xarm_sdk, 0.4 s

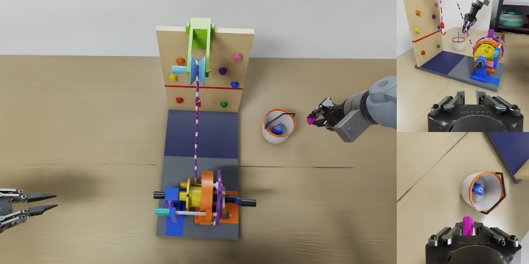R 598 -315 94, 37 22 -90, 64 65 42, 19. L 343 331 178, 30 -84 -46, -94 -35 3, 21. Camera 152 1 913, 45 0 -90, 0 -100 0
right.set_servo_cartesian([597.8, -315.3, 94.2, 155.2, 5.6, 133.0])
right.set_gripper_position(158)
left.set_servo_cartesian([343.3, 331.0, 178.0, 176.7, -62.7, -66.9])
left.set_gripper_position(174)

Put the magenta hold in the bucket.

right.set_servo_cartesian([585.3, -294.6, 100.8, 156.5, 15.3, 147.3])
right.set_gripper_position(0)
left.set_servo_cartesian([343.1, 331.2, 177.7, 176.8, -62.6, -67.0])
left.set_gripper_position(163)
